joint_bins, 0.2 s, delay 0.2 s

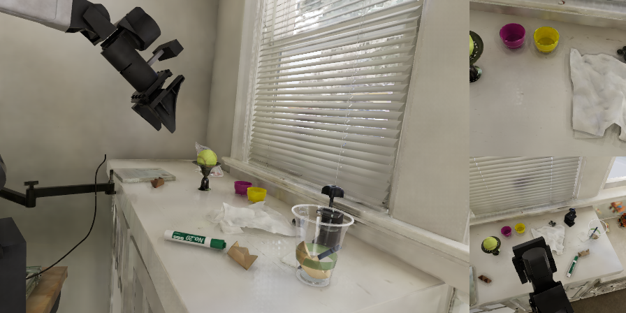R joints -8 70 66 -36 1 -2, 331 -51 205, 75 -12 -64, -14 -99 3, 74. Camera -34 -647 248, 71 69 -14, 71 -70 10

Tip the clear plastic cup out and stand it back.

111 130 118 146 124 127 255
